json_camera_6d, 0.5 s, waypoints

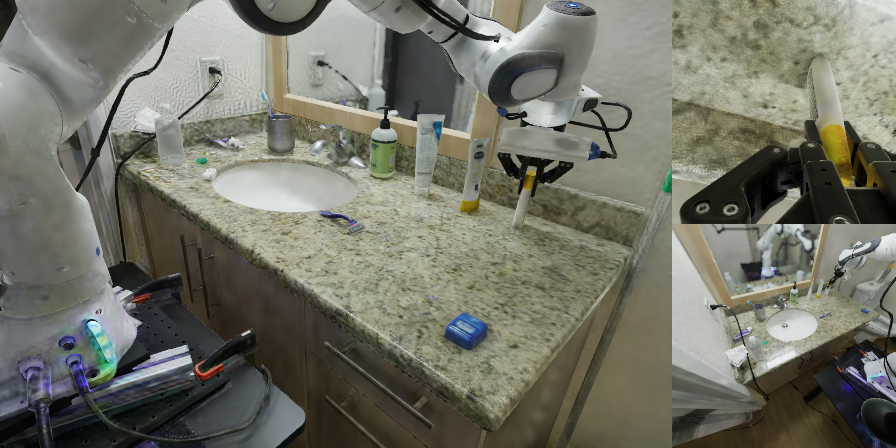R 388 -72 838, 14 70 70, -88 -23 41, 20. Camera 388, 2 -89 -45
{"arm": {"position": [0.388, -0.072, 0.838], "rotation": [-0.452, 0.673, -0.586, -0.880, -0.230, 0.415], "gripper": 0.020}}

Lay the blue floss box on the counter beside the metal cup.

{"arm": {"position": [0.386, -0.077, 0.833], "rotation": [-0.453, 0.669, -0.590, -0.881, -0.231, 0.414], "gripper": 0.050}}
